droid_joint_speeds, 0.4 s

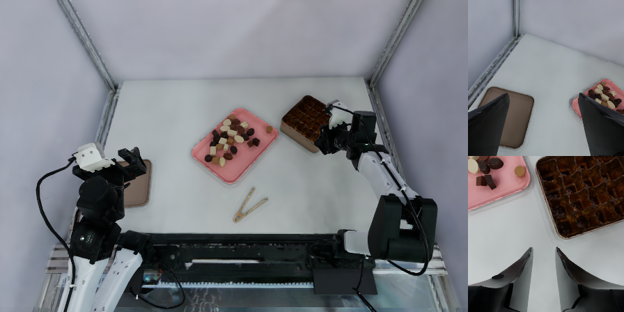R joints -6 76 45 -10 -29 -19, 356 -270 148, 71 42 -56, 48 -88 -4, 25. L joints -14 17 37 -23 -27 -13, 214 328 304, 97 24 -6, 24 -95 21, 90. Camera -171 -3 957, 50 3 -87, 0 -100 -3

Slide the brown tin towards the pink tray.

[0.03, 0.66, 0.66, -0.47, -0.15, -0.40, 0.73, 0.00, 0.00, 0.00, 0.00, 0.00, 0.00, 0.00]
